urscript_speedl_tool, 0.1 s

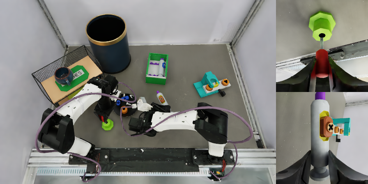R 113 847 374, 30 39 87, 46 -86 22, 32. L -198 863 327, -3 100 -7, 91 0 -42, 22. Camera 965, -3 87 48, 100 3 0

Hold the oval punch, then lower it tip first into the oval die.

speedl(in_tool([0.000, 0.000, 0.000, 0.00, 0.00, 0.00]), a=5) # right
rq_move(255) # right
speedl(in_tool([-0.006, 0.005, 0.009, 0.00, 0.00, 0.00]), a=5) # left
rq_move(255) # left
